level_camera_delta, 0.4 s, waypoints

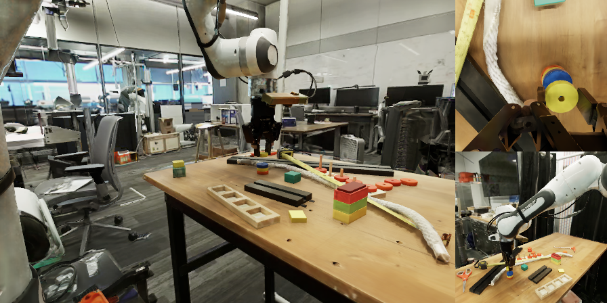R 104 159 753, 1 100 -1, -85 0 -53, 36. Camera 227, -1 20 98, 100 3 0

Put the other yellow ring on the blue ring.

R498501499501500501464
